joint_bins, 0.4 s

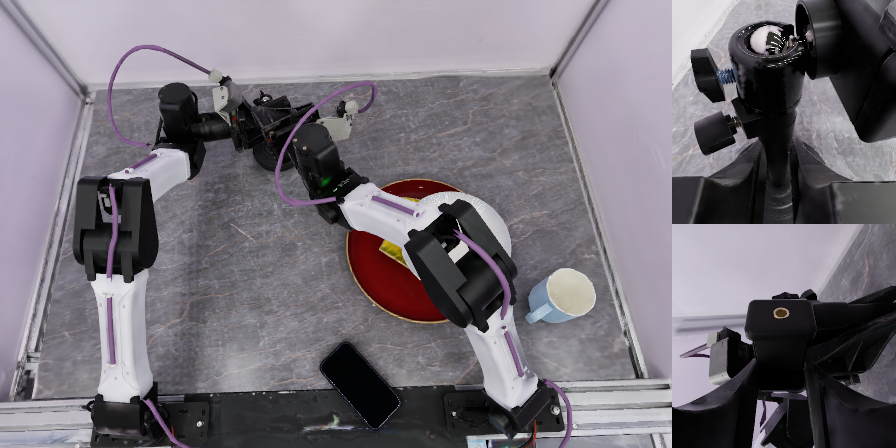R joints 38 130 89 32 15 86, 518 100 175, 90 40 -14, -10 -12 -99, 35. L joints -5 146 102 33 73 10, 560 91 87, 19 -98 -5, -98 -19 1, 15. Camera 11 -26 848, 39 0 -92, -3 -100 -1

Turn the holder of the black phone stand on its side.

129 127 131 124 130 72 0 128 128 128 128 128 128 0
